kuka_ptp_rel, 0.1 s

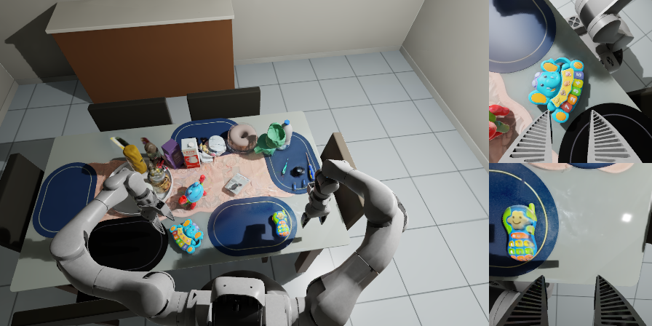R joints 79 -41 -154 -93 147 -61 -21, 419 -310 132, -11 -3 -99, 23 -97 0, 80. L joints -69 82 136 -97 -15 -16 -78, 386 360 128, -17 -24 -96, -90 44 5, 63. Camera -91 -25 1380, 56 3 -83, 4 -100 -1

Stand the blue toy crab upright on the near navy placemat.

R: GRIP(81.8)
L: PTP_REL {A1 -2.38, A2 -1.50, A3 2.14, A4 0.18, A5 -1.90, A6 2.16, A7 0.36}
L: GRIP(70.7)
